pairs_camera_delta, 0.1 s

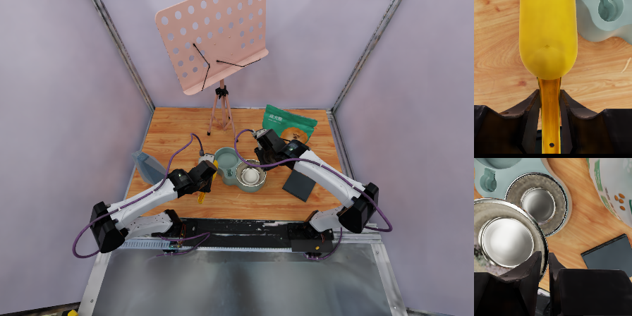R 114 31 855, -25 4 97, 89 -38 25, 9. L -141 119 894, 12 -5 99, 97 20 -11, 24. Camera 941, -1 -51 -86

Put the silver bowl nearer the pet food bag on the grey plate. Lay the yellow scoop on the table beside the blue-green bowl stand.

R: position x=+35 y=+17 z=-5 rotation rx=+1.6 ry=+3.5 rz=+2.9 grip=-9 | L: position x=+30 y=+3 z=-7 rotation rx=+0.2 ry=+4.5 rz=+5.7 grip=-16
